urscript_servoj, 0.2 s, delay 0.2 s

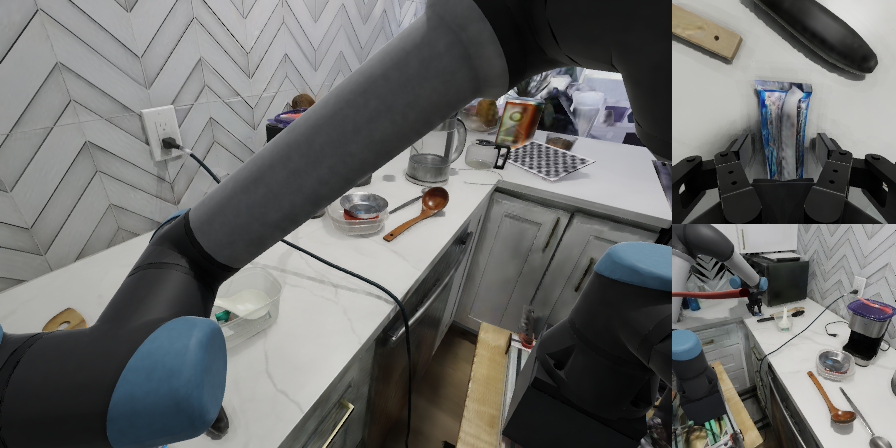R joints -137 -52 91 -126 -102 103, 425 505 21, 10 -18 -98, -87 -50 0, 58. Camera 143 507 472, 50 -70 -52, -80 -60 3
servoj([-2.3981, -0.9080, 1.5889, -2.2037, -1.7741, 1.7982])
rq_move(81)

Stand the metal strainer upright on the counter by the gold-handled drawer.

servoj([-2.3982, -0.9508, 1.5723, -2.1457, -1.7742, 1.7981])
rq_move(80)
